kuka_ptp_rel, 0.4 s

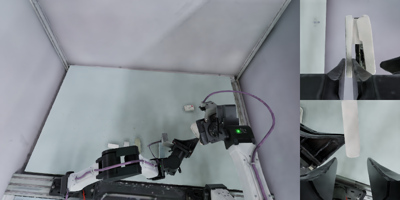R joints 6 64 63 -61 -7 -15, 233 -268 194, 47 17 -87, 37 -93 2, 50. L joints -76 138 72 67 -47 -90, 240 -239 113, 88 -48 1, -1 1 100, 9. Camera -84 -28 938, 54 2 -84, 7 -100 2

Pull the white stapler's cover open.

R: PTP_REL {A1 -0.37, A2 0.52, A3 -3.93, A4 4.39, A5 -1.63, A6 -3.17}
R: GRIP(50.4)
L: GRIP(0.0)
